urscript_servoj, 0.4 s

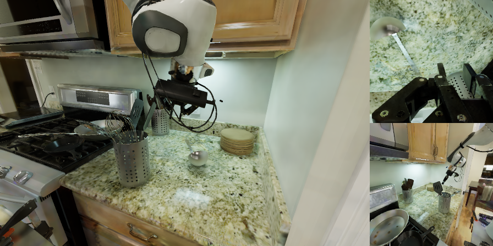R joints 1 -5 -26 -137 38 135 -69, 504 -141 245, 33 36 -87, -35 91 24, 30. Camera 46 -390 404, 86 39 -33, 42 -91 2
servoj([0.0161, -0.0943, -0.4473, -2.3832, 0.6615, 2.3530, -1.2079])
rq_move(169)

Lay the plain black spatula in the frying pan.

servoj([-0.0040, -0.4342, -0.4053, -2.5309, 0.5752, 2.2358, -0.9804])
